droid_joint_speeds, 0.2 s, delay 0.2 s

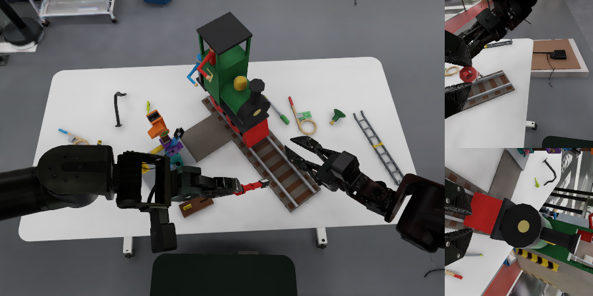R joints -73 -74 117 -108 -48 -17 -9, 473 -189 132, 69 60 -40, 72 -65 26, 20. L joints -85 59 -105 -126 -25 -12 -23, 332 -33 201, 10 -77 -63, -4 63 -78, 23. Camera 161 -12 856, 39 1 -92, 0 -100 -1

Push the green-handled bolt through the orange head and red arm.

[0.05, 0.16, -0.04, 0.23, -0.30, 0.00, 0.10, 0.77, 0.00, 0.00, 0.00, 0.00, 0.00, 0.00, 0.00, 1.00]
